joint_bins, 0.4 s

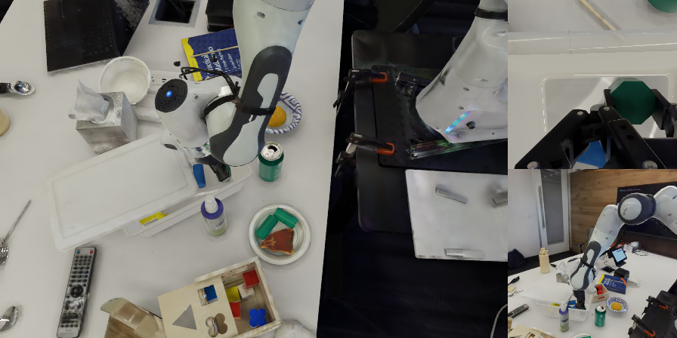R joints 12 54 1 -107 -5 149 -18, 525 128 38, -20 -7 -98, -55 83 5, 38. Camera 410 547 894, 3 -45 -89, -100 -8 0

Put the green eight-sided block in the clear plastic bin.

128 128 129 129 128 126 128 0
